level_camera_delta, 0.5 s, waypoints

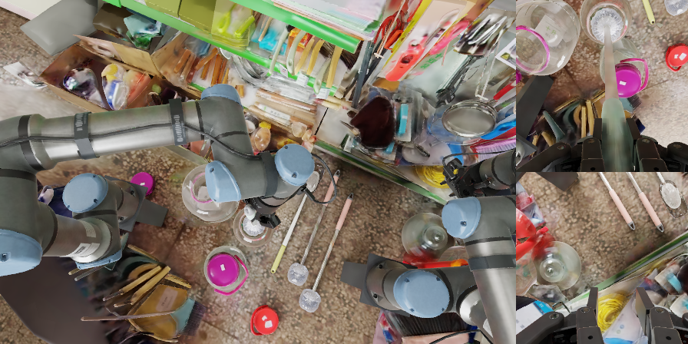R 547 866 168, -1 100 0, -53 0 85, 35. L -15 835 90, -27 94 -20, 61 1 -79, 23. Camera 1509, 0 97 24, 100 0 0

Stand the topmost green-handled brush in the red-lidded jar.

R500500500500500500501 L469679476507500492477
